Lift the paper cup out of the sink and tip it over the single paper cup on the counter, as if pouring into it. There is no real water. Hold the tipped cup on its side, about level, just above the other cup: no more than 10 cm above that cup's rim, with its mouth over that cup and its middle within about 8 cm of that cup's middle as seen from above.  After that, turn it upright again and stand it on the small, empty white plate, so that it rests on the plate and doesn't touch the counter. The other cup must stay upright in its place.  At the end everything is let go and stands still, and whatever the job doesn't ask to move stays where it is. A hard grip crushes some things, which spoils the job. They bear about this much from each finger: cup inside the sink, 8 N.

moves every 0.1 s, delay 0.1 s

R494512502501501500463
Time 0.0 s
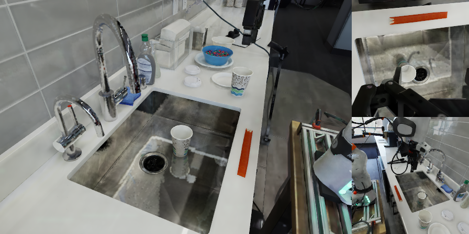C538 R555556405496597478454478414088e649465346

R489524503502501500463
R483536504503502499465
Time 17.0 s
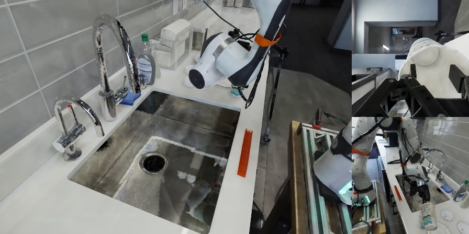C538 R581585473568502574498600499051e579481379

R503500499
hold
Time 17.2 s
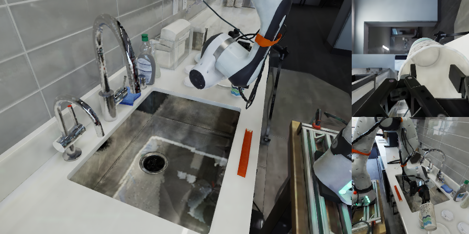C538 R582585473568502574499600499051e579481379

hold
hold
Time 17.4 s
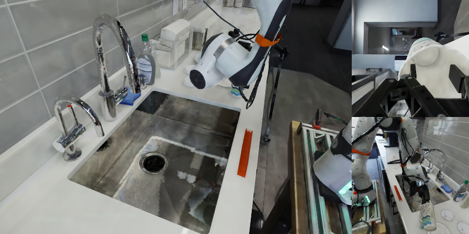C538 R582585473568502573499600499051e579481379

hold
hold
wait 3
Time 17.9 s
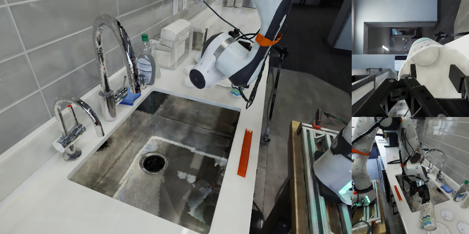C538 R582585473568502573498600499051e579480379

hold
hold
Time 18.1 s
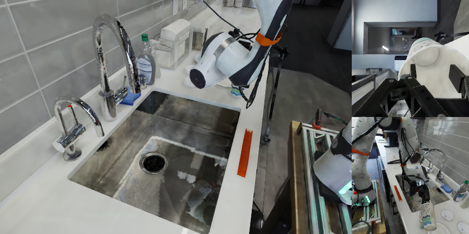C538 R582584473568502573499600499051e580480379

hold
R500499500496500504500
R499498501492500507500
R499496503486500513500
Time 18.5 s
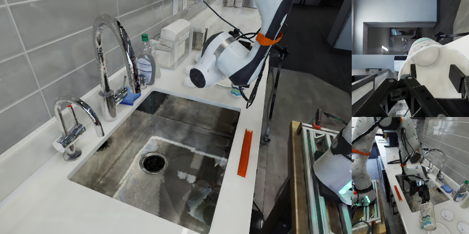C538 R582584473568503573498600497051e580480379

R499493504483500517500
R499490507481500519500
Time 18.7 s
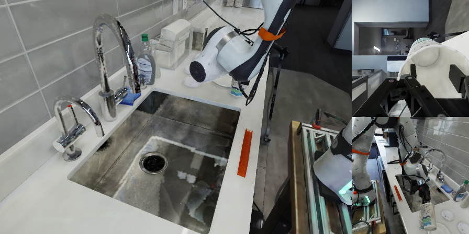C538 R582584473568512572493599491051e584477378

R499489510480500520500
R498490514480499520500
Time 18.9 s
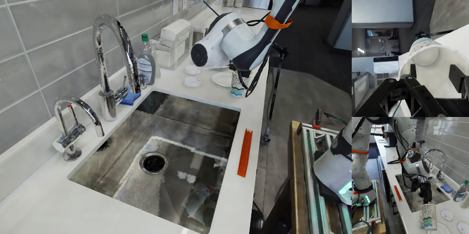C538 R581583475567525570484597482051e591473376

R497491518480499520500
R497493521480499520500
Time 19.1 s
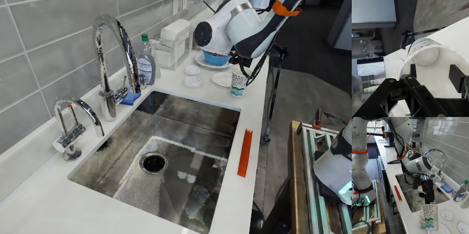C538 R581581477564538567474592472051e598469374

R495494525480499519500
R492495530481499519500
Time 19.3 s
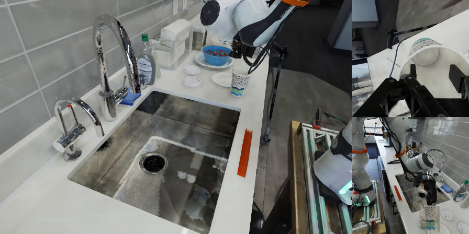C538 R581580479559552562465586462051e604467373

R489496535482499518500
R488498536482499518500
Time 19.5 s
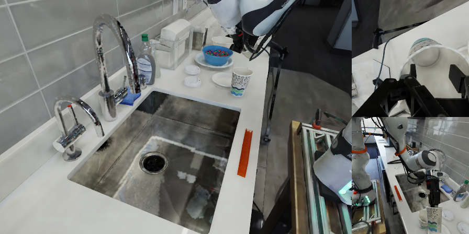C538 R580578482553564556457577454051e607466373

R487500537482499518500
R487502536482499518500
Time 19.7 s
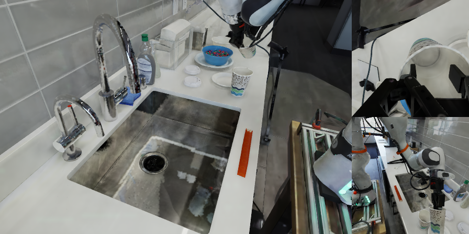C538 R579577486546574549449567446051e609465373

R487504536482499517500
R488509534483500516500
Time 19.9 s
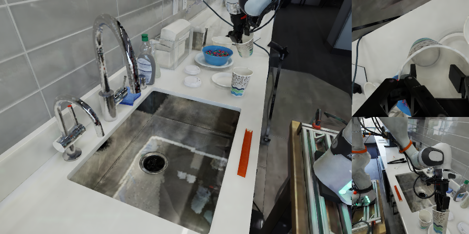C538 R578576489538583541443556440051e610466374

R488514533483500516500
R488523528483499516500
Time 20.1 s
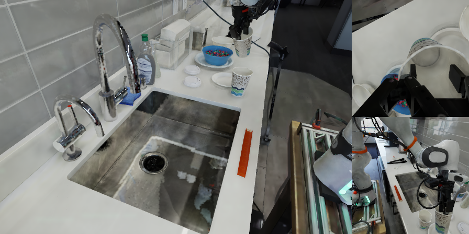C538 R577576492529590532438544435051e610466376

R488530524482499516500
R490542519483499514500
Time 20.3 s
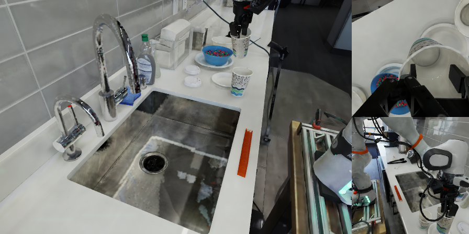C538 R575577494520595524434531431051e609467379

R491550515484500512500
R493550512487500509500
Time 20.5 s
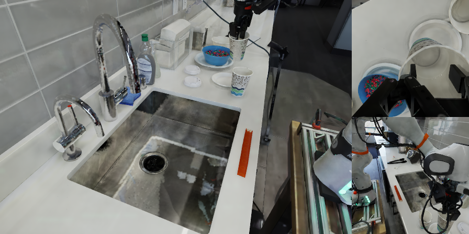C538 R574582495511598516433519429051e608469383

R493547510489500506500
R494541509492500504500
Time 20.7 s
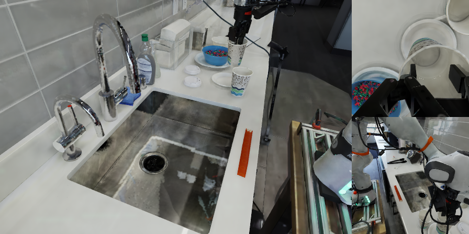C538 R574588495506599509432510427051e606472388

R495535509494501502500
R496530509496501501500
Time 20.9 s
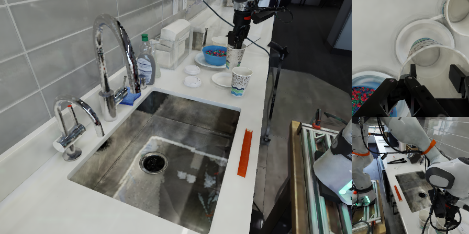C538 R573593495503600505432506427051e605473391

R496526510497501501500
R497523510
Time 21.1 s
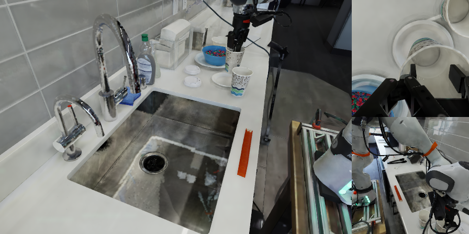C538 R573596495502600503432504427051e605475392

R497522511498501501500
R498521511
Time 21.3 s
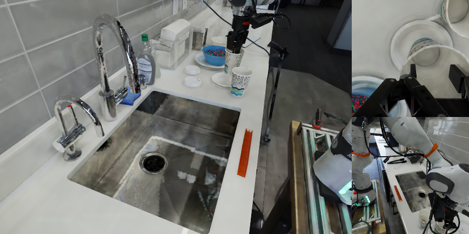C538 R573598495501600502432502427051e604475393

R498522511498501501500
R499522510
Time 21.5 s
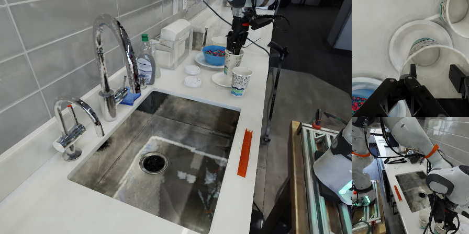C538 R573599495500600501432501427051e604476394

R499519510
R499516511
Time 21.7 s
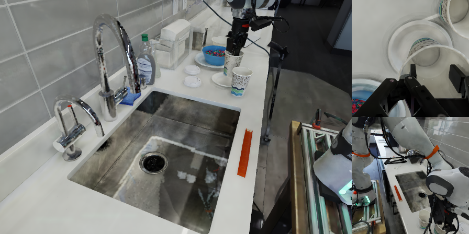C538 R573600495499600501432500427051e604476395

R498514511
R498512511
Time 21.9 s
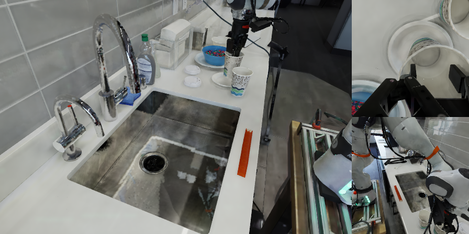C538 R573601495499600500432500427051e604477395

R498512510
R499512510
